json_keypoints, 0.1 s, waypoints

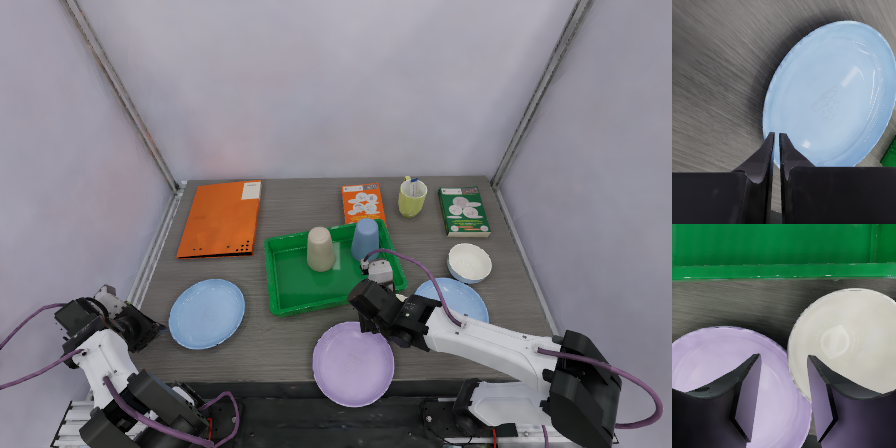R 211 -101 100, 64 13 -76, 19 -98 -1, 38. L 189 421 83, 61 6 -79, 61 -67 42, 0. Camera -126 -23 882, 62 1 -78, 0 -100 -2
{"right": {"points": [134.1, -117.4, 191.5, 205.0, -73.1, 100.7, 216.0, -129.8, 100.0]}, "left": {"points": [114.9, 414.2, 177.3, 194.6, 414.3, 87.1, 182.5, 427.8, 78.6]}}

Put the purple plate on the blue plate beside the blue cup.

{"right": {"points": [131.6, -118.1, 189.0, 206.1, -73.2, 101.5, 216.5, -129.6, 100.3]}, "left": {"points": [113.4, 413.1, 168.8, 195.8, 407.3, 81.1, 184.6, 421.1, 71.9]}}
